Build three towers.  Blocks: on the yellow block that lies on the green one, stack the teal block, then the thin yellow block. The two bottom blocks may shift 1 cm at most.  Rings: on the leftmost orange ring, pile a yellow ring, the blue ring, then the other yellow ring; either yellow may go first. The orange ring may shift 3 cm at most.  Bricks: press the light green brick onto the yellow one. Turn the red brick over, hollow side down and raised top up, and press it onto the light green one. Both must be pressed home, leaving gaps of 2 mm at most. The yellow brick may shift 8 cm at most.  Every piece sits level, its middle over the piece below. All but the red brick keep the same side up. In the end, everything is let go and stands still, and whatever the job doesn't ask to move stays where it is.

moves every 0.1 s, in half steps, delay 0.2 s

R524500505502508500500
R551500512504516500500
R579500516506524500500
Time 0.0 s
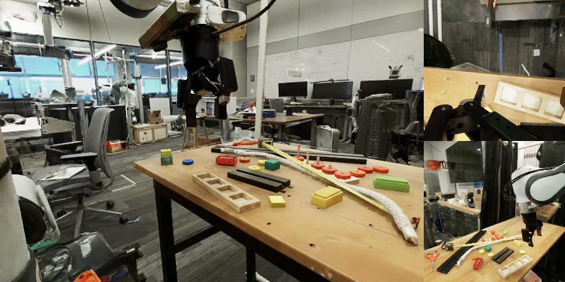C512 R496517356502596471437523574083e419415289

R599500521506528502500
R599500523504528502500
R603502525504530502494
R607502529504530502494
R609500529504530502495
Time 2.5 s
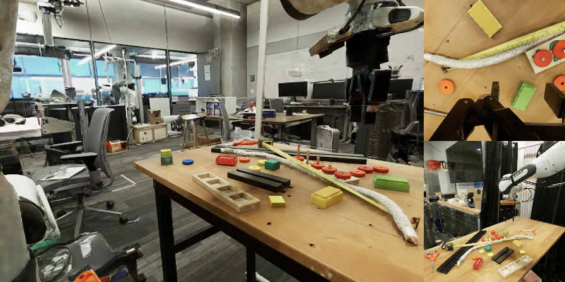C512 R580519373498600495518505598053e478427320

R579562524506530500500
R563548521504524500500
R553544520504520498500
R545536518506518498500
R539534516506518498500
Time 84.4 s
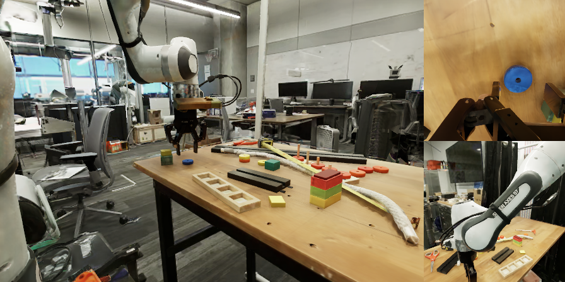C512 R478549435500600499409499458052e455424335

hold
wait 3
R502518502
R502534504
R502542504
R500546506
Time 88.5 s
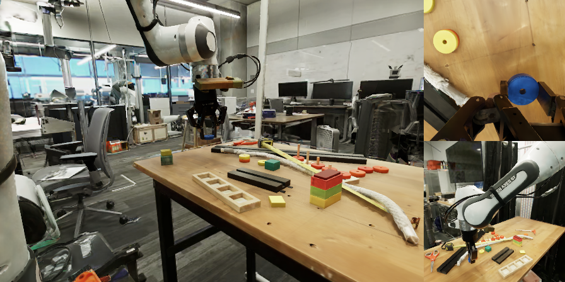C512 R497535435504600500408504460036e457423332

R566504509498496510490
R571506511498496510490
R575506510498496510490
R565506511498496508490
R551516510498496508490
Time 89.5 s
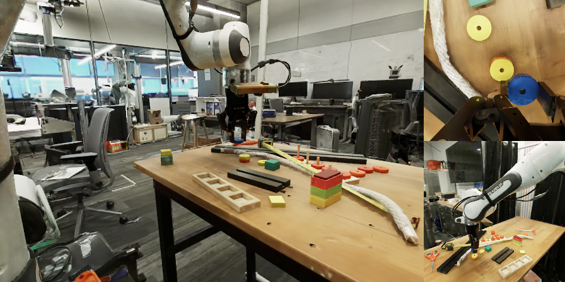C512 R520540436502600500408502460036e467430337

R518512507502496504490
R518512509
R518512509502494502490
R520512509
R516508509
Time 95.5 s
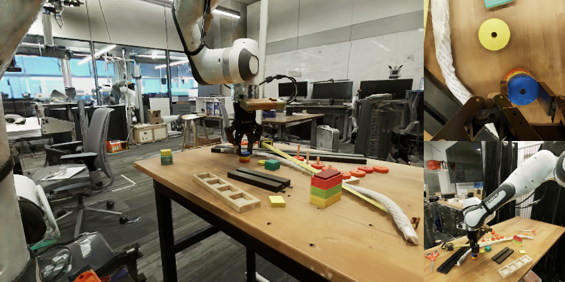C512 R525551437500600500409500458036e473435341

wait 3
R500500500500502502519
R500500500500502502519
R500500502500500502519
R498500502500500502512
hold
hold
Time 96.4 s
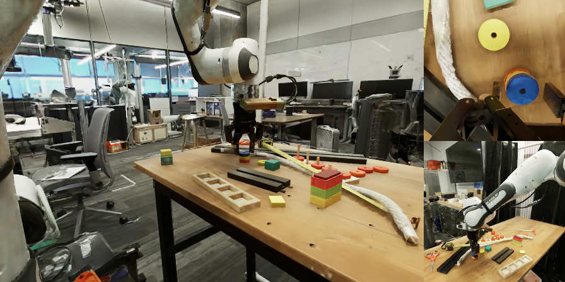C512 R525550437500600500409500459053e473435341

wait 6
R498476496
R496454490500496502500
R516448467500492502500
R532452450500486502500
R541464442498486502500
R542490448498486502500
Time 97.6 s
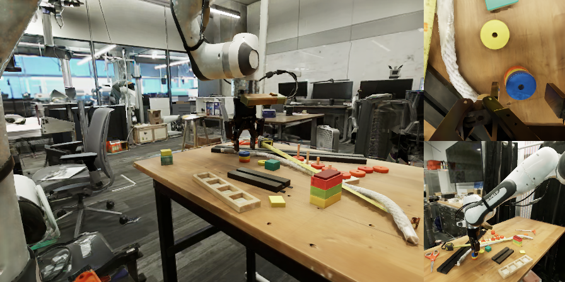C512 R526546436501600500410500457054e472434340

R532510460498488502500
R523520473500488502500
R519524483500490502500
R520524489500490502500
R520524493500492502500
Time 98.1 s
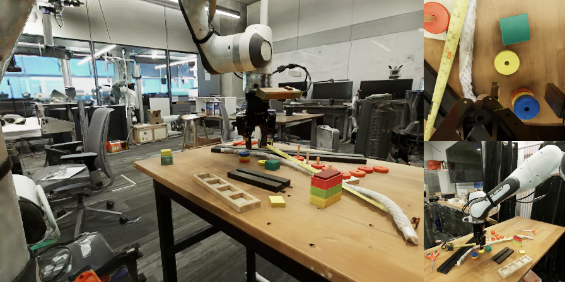C512 R534544429500600499412500452054e473432336

R522524497502492500500
R524522499502492500500
R526520501502492500500
R526518503502494500500
R524516507
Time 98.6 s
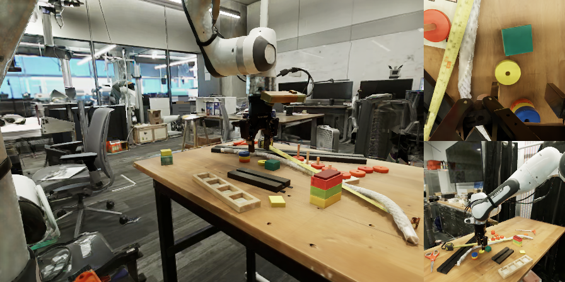C512 R536546426499600498414499449054e475433336

R520514509
R518512509
R516510509
R516510507
R514508507
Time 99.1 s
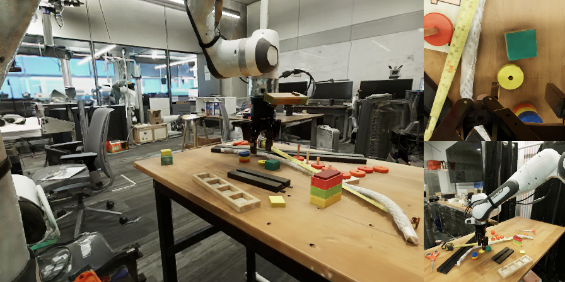C512 R537547426499600498414498448054e476434337

R510508506
R506504504
hold
hold
hold
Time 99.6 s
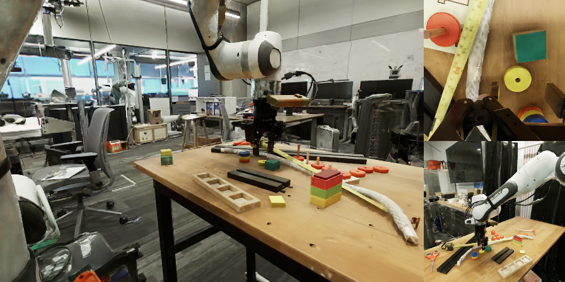C512 R539549427499600499415499447054e477435337

hold
hold
hold
hold
hold
hold
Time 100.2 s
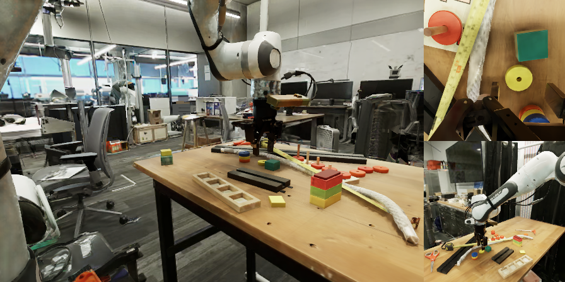C512 R539548427499600499415499447054e477435337

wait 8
R498516496
R500532498
R500540498
R502544500
R504538502
R504530504
R506520504
R506514504
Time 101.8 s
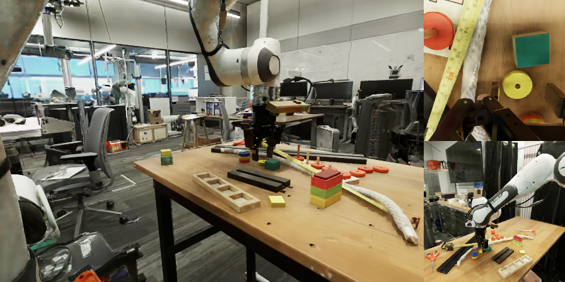C512 R538553426499600499415499447054e478436338

R506512504
R506512504
R506512504
R504512504
R504510502
R504506502
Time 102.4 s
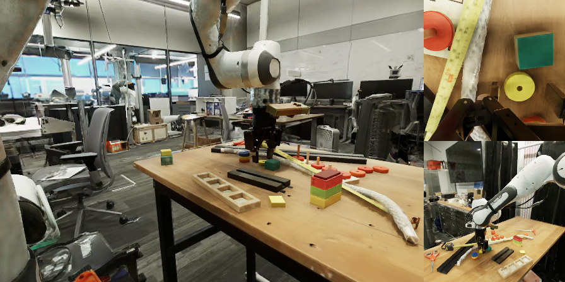C512 R538555427499600499415499447054e478437338

R504502502500500498460
R504500502500500498460
R502498502500500500460
R500498502500500500460
R498498502500500500465
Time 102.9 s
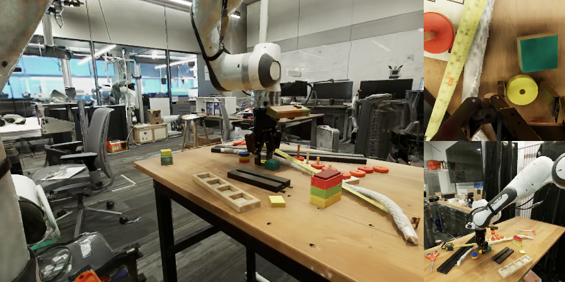C512 R539556427500600499415499447039e479437339

R498498502500500500465
R498498502500500500465
hold
hold
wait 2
R500472500
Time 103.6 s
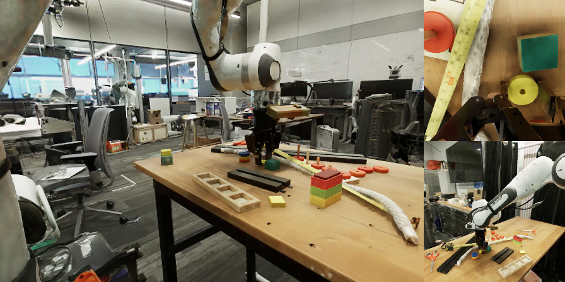C512 R539556427500600499415500447036e479437339

R500446500
R494408500
R484376497
R458382510
R435400521
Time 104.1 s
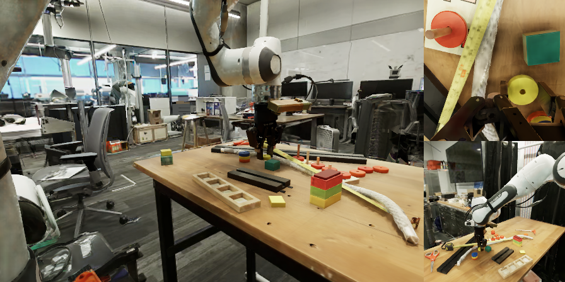C512 R541550428502600500415502447036e478436338

R423432528498500506490
R427478523498500508490
R441508517498500508490
R454526508498502508490
R462532502498502508490
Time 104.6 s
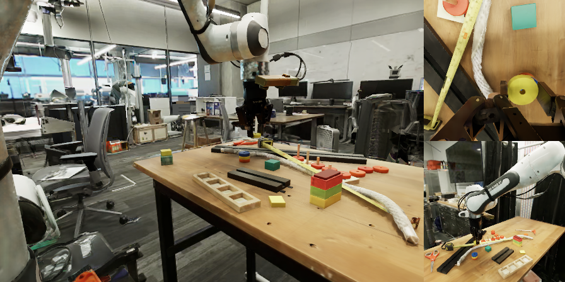C512 R533535434503600500416503447036e472431337

R468532504498502508490
R472528505
R474524507
R476520509
R478520509
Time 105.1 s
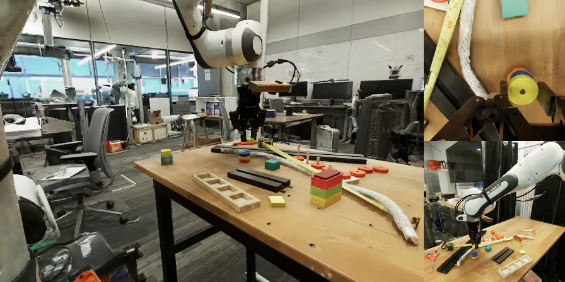C512 R528539435501600498415500447036e471432338

R478520509
R482516507
R484512503
R488508501
R490506500
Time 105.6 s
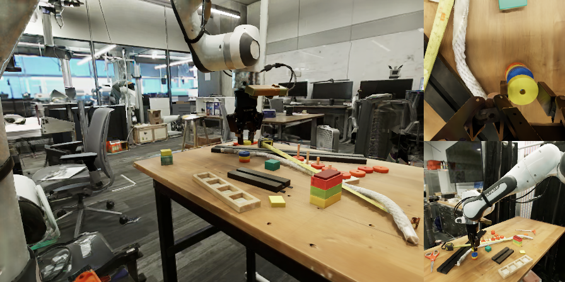C512 R526541437501600498415500447036e472433339

R490506500
R490506500
R490506498
R492504498
R496502498
hold
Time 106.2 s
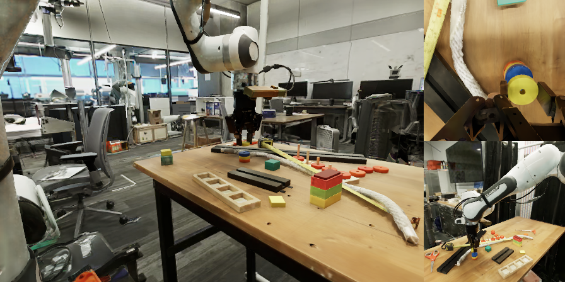C512 R525542437500600499415500447036e472433339

hold
hold
hold
hold
hold
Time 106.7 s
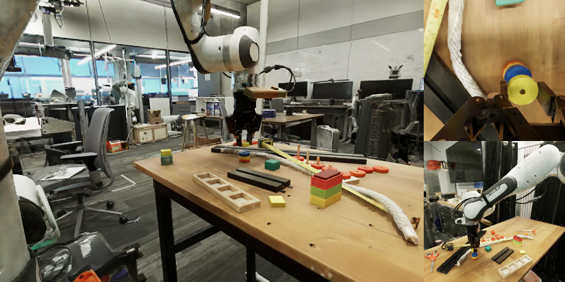C512 R525543437499600499415499448036e472433339

hold
R502504498
R502510498
R502516496
R504520496
R506524496
R506520498
R506516500
R506510502
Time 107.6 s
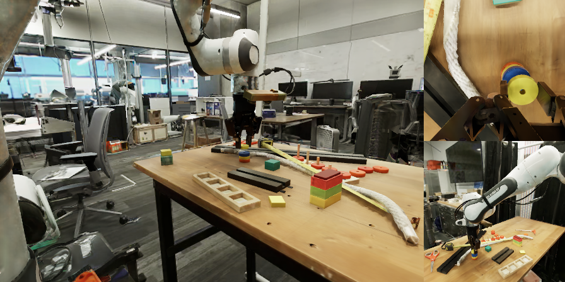C512 R524545436499600499415499448036e472433339

R506508502
R506508502
R506508502
R506508500
R506508500
R506506500
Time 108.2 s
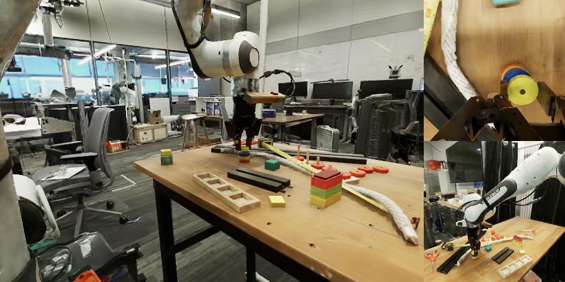C512 R524546436499600500415499448036e473434339

R506508500
R506508500
R506506500
R506504500
R506500500
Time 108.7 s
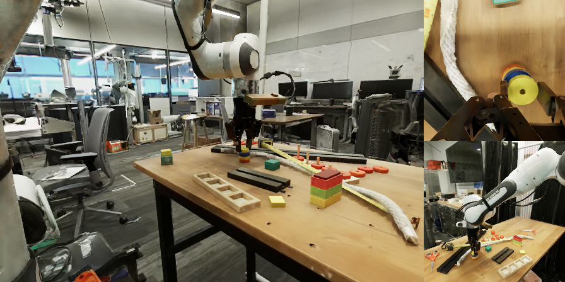C512 R525547436499600500415499448036e473434340

R506500500
R504500500
R504498500
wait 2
R502498502500498498517
R502498502500498498517
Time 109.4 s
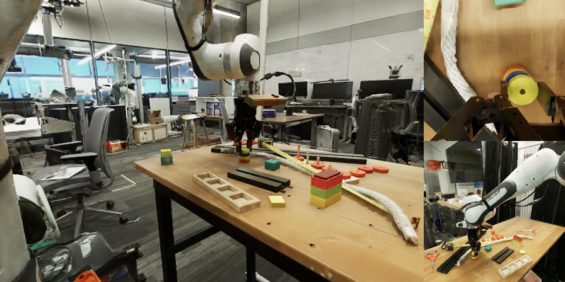C512 R525548436499600500415499448036e473435340

R500498502500500498517
R500500502500500498510
hold
hold
hold
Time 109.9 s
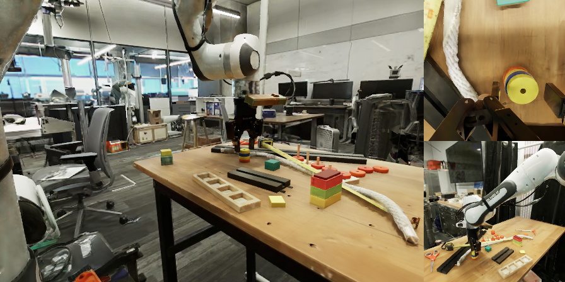C512 R525548436500600500415500447053e473434340

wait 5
R500472498
R500446496500498500500
R519424473500492500500
R535408444498486502500
R548432420496484504500
R556462407496484506500
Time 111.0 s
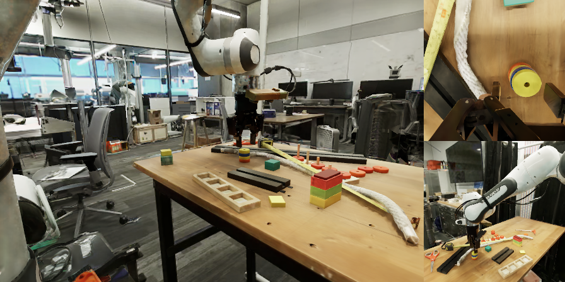C512 R528542437502600501416502446052e473433339

R550492410498484508500
R527508429498488508500
R511522443498488508500
R500526458500490508500
R496528466502490508500
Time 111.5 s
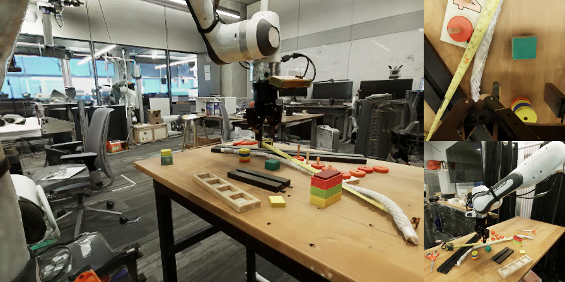C512 R540537424503600499420502440052e473430333

R499526472504490506500
R501524476504492506500
R501522480504494506500
R499520482504494506500
R499520484504494506500
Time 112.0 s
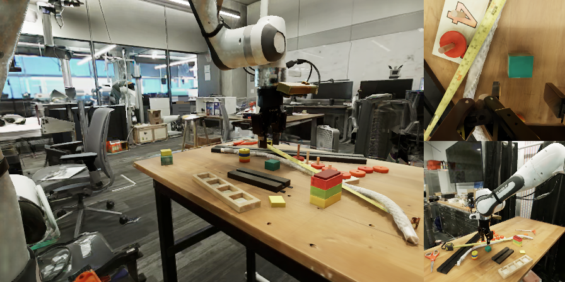C512 R542541419502600498423500436052e474430332

R499520486504494506500
R501520486504494506500
R500516490504496506500
R498514492504496506500
R494510496504496506500
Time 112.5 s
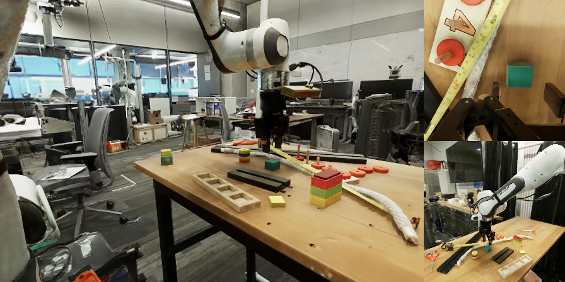C512 R544543417502600498424500435052e475430331

R492508496504496506500
R492508496504498506500
R492508496504498506500
R492506498504498506500
R492502500
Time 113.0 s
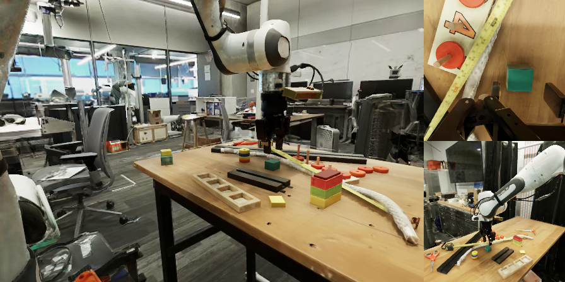C512 R544544416502600498424500434052e475431331

R494500502
R494498504
R496498502
hold
hold
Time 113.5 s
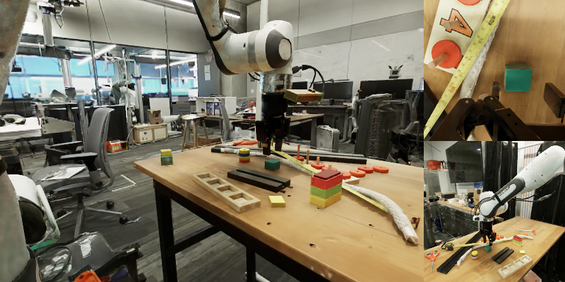C512 R543545416500600500425500434052e476431330

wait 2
R502520498
R502542498
R502552500
R504556500
R506544502
R508530500
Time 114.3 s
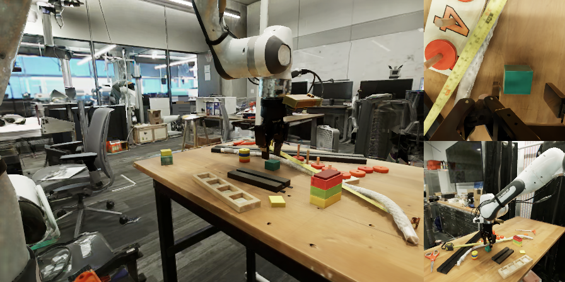C512 R542549416499600501425500434052e477431331

R510516500
R510508500
R510504498
R510504498
R510506498
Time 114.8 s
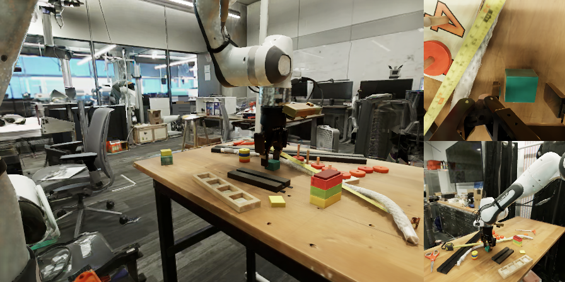C512 R542554416498600501425499434052e479433332

R510506498
R510506498
R506506500
R504504502498502498460
R502500504498502498460
R500498504498502498460
R500498506498502498461
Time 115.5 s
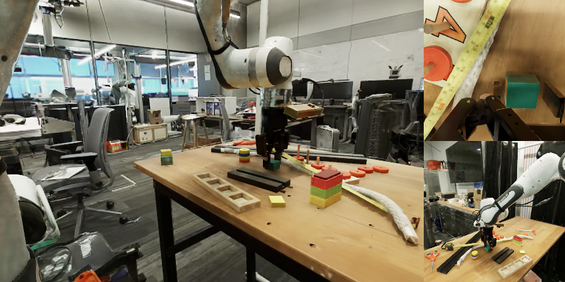C512 R543555415499600500425499434045e479433332

R500498504500500500466
R500500502500500500466
R502500500500500500466
hold
hold
